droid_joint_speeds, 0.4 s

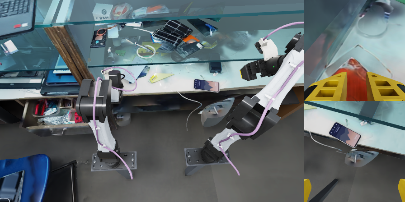R joints -47 91 110 -93 -28 -58, 261 -383 703, 51 15 -84, 28 -96 0, 93. L joints -4 108 41 33 -24 -15, 441 260 438, 78 36 -51, 41 -91 -1, 17. Camera -170 35 1261, 49 -1 -87, -5 -100 -2

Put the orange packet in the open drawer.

[0.00, 0.00, 0.00, 0.00, 0.00, 0.00, 0.00, 0.05, 0.19, 0.29, -0.33, 0.10, -0.07, 0.83]
